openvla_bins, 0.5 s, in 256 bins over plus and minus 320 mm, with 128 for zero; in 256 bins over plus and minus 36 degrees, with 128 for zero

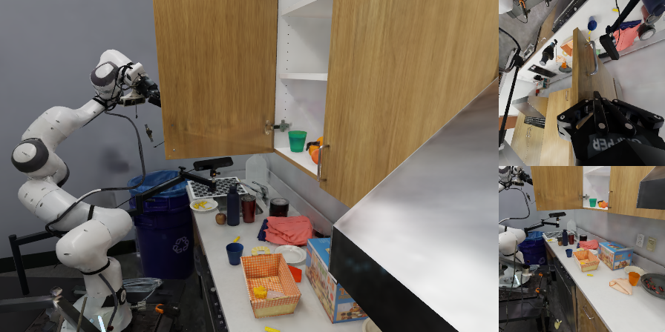R -303 -226 1227, 77 63 -6, 32 -30 90, 0. Camera 841, 0 -96 -29

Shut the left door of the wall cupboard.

151 141 85 129 104 119 0
